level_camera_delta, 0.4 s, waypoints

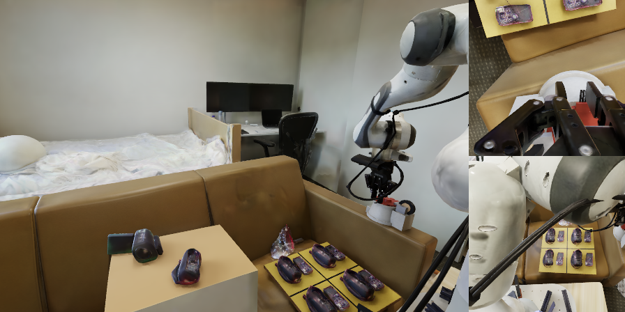R 581 423 844, -2 100 -5, -23 4 97, 25. Camera 776, 0 28 96, 100 0 0

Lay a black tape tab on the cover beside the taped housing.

R501520512501500502499
